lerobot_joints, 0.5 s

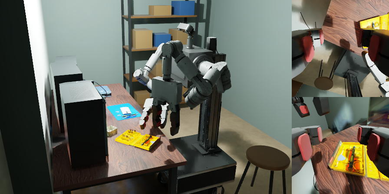R joints -50 101 -8 -80 147 -39 -90, 397 292 120, 51 83 -23, 82 -55 -17, 106. L joints -160 -55 129 -105 -82 131 -85, 379 458 174, -1 -1 -100, 39 -92 1, 106. Camera 935 1680 852, -32 -88 -34, -94 34 0
{"right_j1.pos": -49.9, "right_j2.pos": 101.1, "right_j3.pos": -7.9, "right_j4.pos": -80.1, "right_j5.pos": 146.9, "right_j6.pos": -38.6, "right_j7.pos": -89.8, "right_grip.pos": 100, "left_j1.pos": -160.0, "left_j2.pos": -55.2, "left_j3.pos": 129.4, "left_j4.pos": -104.7, "left_j5.pos": -81.6, "left_j6.pos": 130.7, "left_j7.pos": -85.1, "left_grip.pos": 100}

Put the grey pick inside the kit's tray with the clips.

{"right_j1.pos": -50.1, "right_j2.pos": 100.5, "right_j3.pos": -7.9, "right_j4.pos": -81.4, "right_j5.pos": 146.9, "right_j6.pos": -39.1, "right_j7.pos": -89.8, "right_grip.pos": 100, "left_j1.pos": -160.0, "left_j2.pos": -55.2, "left_j3.pos": 129.4, "left_j4.pos": -104.7, "left_j5.pos": -81.6, "left_j6.pos": 130.7, "left_j7.pos": -85.1, "left_grip.pos": 100}
